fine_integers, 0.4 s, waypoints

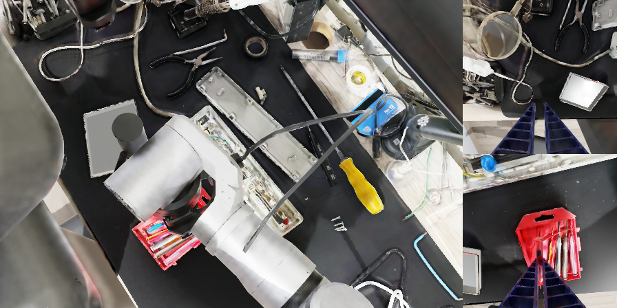R 178 -34 46, 1 0 -100, -10 -99 0, 8. L 237 270 154, 0 0 -100, 1 -100 0, 15. Camera 176 -200 951, 14 21 -97, 82 -57 0
17844,-3420,4563,-31338,1597,-206,813,23715,26971,15380,-31410,-84,-25,1477

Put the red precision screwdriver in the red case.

17977,-2413,4133,-31363,1112,-198,0,23723,26997,15375,-31406,-86,-35,1376
